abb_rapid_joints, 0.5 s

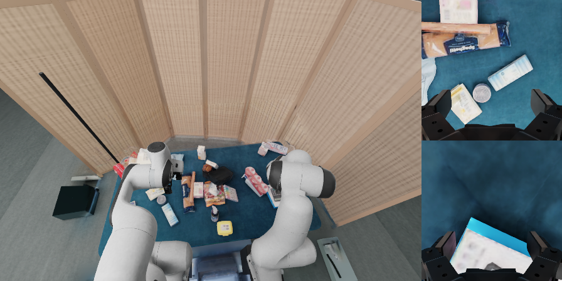R joints 1 23 -26 -140 29 158 -43, 412 -480 26, 0 1 -100, -79 -62 0, 77. L joints 0 -40 0 -153 0 112 45, 328 248 316, -3 0 -100, -100 0 3, 85. Camera -69 52 1166, 63 -3 -77, -4 -100 0
T_ROB_R: MoveAbsJ [1.2,23.4,-26.2,-140.1,29.0,158.4,-43.4], vmax, fine, tool0;
T_ROB_R: g_MoveTo 77.0;
T_ROB_L: MoveAbsJ [0.1,-39.7,-0.4,-152.9,-0.3,111.7,44.9], vmax, fine, tool0;
T_ROB_L: g_MoveTo 84.9;

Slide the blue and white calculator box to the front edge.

T_ROB_R: MoveAbsJ [1.6,18.3,-29.2,-150.0,31.9,163.8,-38.2], vmax, fine, tool0;
T_ROB_R: g_MoveTo 76.9;
